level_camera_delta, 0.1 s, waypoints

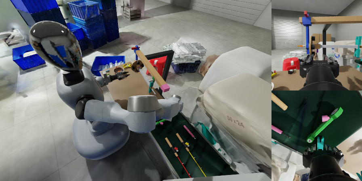R 257 817 454, 11 93 36, -93 -3 37, 43. L -78 719 844, 93 -2 37, 37 1 -93, 40. Camera 1304, 0 76 65, 100 0 0

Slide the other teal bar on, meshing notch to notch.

R500507501501500500501 L500501500500499500501
